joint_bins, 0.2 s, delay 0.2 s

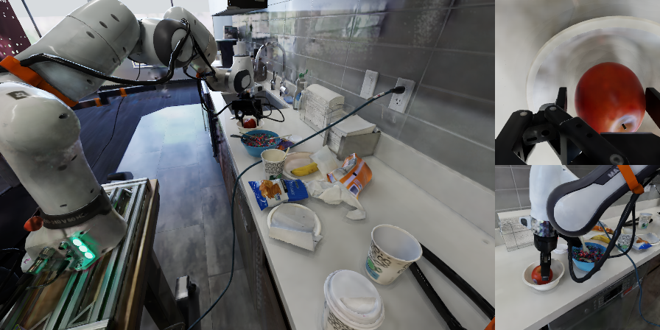R joints 45 59 2 -68 -3 138 -22, 554 584 46, 13 13 -98, -93 36 -7, 77. Camera 315 -445 496, 17 81 -55, 97 -23 -3

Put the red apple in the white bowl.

128 112 129 117 128 124 128 226
